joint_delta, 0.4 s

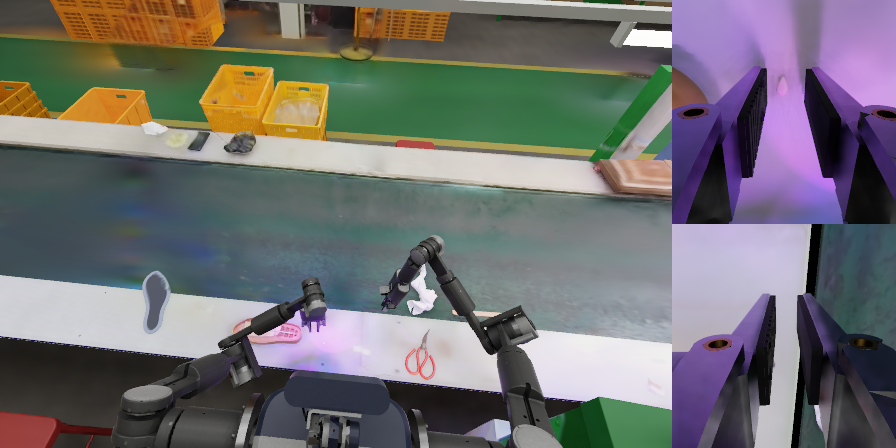R joints -31 76 48 -80 57 111 -48, 503 -157 150, -2 17 -98, 100 6 -1, 12. L joints -121 -101 149 -96 -24 119 -77, 427 103 67, 1 0 -100, 13 -99 0, 21. Camera -84 0 1301, 64 4 -77, 9 -100 2

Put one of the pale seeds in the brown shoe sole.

R500500500500500500500502 L502503504500499497494502
